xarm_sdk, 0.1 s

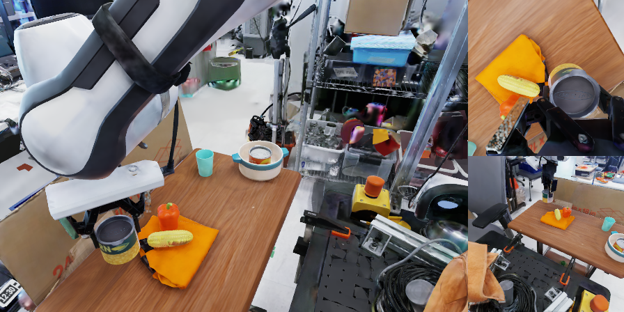R 631 164 122, -1 0 -100, 58 82 -1, 65. Camera 290 406 531, 36 -75 -56, -90 -44 0
arm.set_servo_cartesian([631.1, 164.0, 121.7, -179.7, -0.3, 144.8])
arm.set_gripper_position(626)

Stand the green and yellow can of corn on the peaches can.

arm.set_servo_cartesian([620.3, 117.6, 151.4, -179.8, -0.5, 144.9])
arm.set_gripper_position(623)
